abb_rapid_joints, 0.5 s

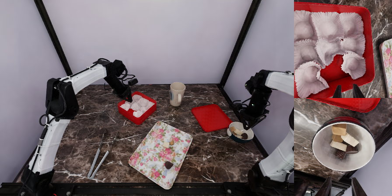R joints -10 95 74 -78 6 -38, 246 -471 115, -17 -5 -98, 43 -90 -3, 32. L joints -27 137 131 -70 24 12, 435 107 117, 2 -47 -89, -66 -67 34, 18. Camera -171 -3 652, 76 1 -65, 0 -100 -1
T_ROB_R: MoveAbsJ [-9.9,94.7,74.0,-77.9,5.6,-38.4], vmax, fine, tool0;
T_ROB_R: g_MoveTo 31.5;
T_ROB_L: MoveAbsJ [-26.9,136.8,131.4,-69.7,23.5,11.6], vmax, fine, tool0;
T_ROB_L: g_MoveTo 18.1;

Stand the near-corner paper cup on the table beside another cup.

T_ROB_R: g_MoveTo 30.7;
T_ROB_L: MoveAbsJ [-29.7,144.8,138.6,-76.8,20.5,9.6], vmax, fine, tool0;
T_ROB_L: g_MoveTo 19.1;
